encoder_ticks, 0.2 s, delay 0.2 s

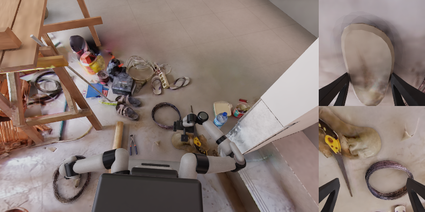R joints -35 67 -31 -125 -21 -51 -90, 360 -178 338, 1 1 -100, 4 100 1, 89. L joints -5 78 -53 -58 67 26 -26, 74 600 27, -13 -1 -99, 14 -99 -1, 55. Camera -107 -7 1415, 52 0 -85, 4 -100 3
1654,2807,1697,623,1813,1467,1020,89,1986,2937,1442,1393,2805,2341,1747,55

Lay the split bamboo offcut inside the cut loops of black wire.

1654,2807,1697,623,1813,1467,1020,89,1988,2936,1444,1394,2800,2334,1738,14
